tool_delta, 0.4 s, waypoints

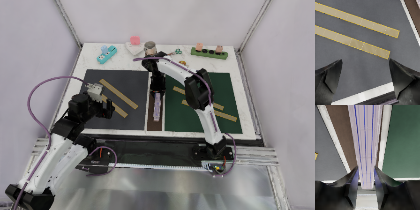R -6 795 494, 1 100 -1, 100 -1 -8, 27. L -266 725 405, 29 51 81, 94 0 -34, 84. Camera 866, -1 87 49, 100 1 0

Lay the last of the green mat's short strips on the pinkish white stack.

R500498499500500500490 L500500500500500500501
